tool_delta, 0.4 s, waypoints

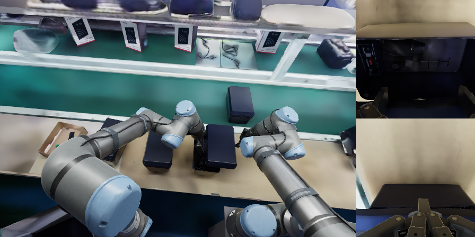R 322 862 435, -37 93 4, -11 0 -99, 0. L 151 878 451, 36 93 -4, 10 0 99, 88. Camera 1022, 1 82 57, 100 -2 0

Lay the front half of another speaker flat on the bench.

R526499493500499500500 L473502512499499501500
